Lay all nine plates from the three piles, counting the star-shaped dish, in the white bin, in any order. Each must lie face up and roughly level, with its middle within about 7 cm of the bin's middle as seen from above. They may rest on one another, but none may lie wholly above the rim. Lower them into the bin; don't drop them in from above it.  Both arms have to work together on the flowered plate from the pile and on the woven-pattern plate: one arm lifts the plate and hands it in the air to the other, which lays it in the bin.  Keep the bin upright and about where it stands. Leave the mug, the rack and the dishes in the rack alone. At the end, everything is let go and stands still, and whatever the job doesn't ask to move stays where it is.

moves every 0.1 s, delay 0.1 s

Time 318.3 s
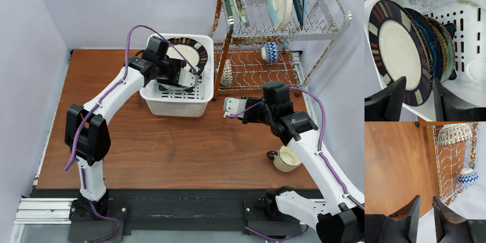C561 R560684371469568566513434574021 L495689411554570546483563424040

L485469444495498501500
L478476429496496502500
L474503423496494504500
L473527428494492505500
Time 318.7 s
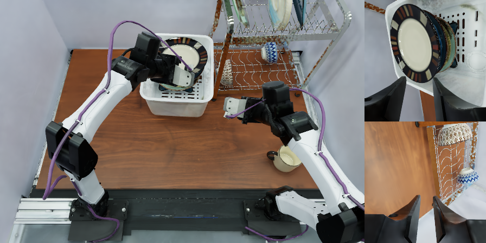C561 R560684371469568566513434574021 L491670398557563553488570429040

L477543448493491506500
L482547465494492505500
L490543483493494505500
L495539492492496505500
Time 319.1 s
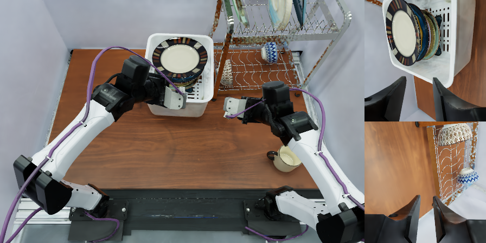C561 R560684371469568566513434574021 L484670381553561558492572431040

L499534498492497504500
L501535498491498505500
L501537496491499505500
L501538495490500505500
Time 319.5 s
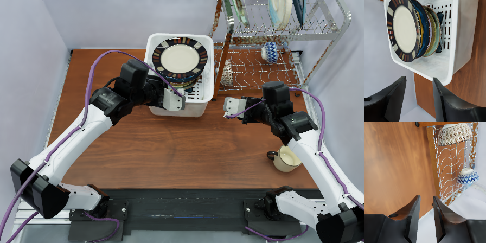C561 R560684371469568566513434574021 L483669381552560561494573432040

L501536496490500505500
L501526498493500504500
L501516498495500503500
L499508496497500502500
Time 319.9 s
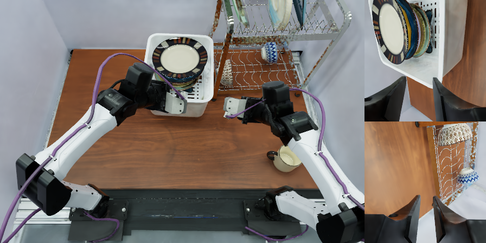C561 R560684371469568566513434574021 L483677380550566557492569428040

L498502497
L498501498
L498500499
hold
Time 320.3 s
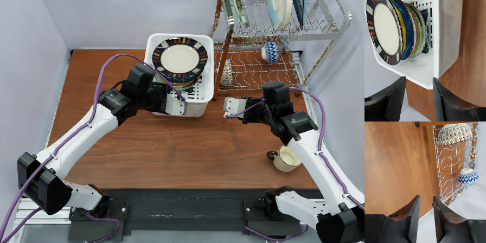C561 R560684371469568566513434574021 L483679379549567555491567426040

L499498500
L500498501
L500497501
L500497501
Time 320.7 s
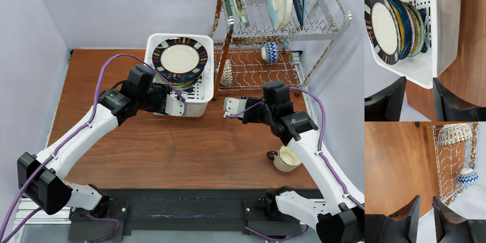C561 R560684371469568566513434574021 L483679379548568555491566426040

L500497501
L500497501
L500497501
L500497501
L500497501
L500497501
L501497501
L501497501
L501497501
L500497501
L500498501
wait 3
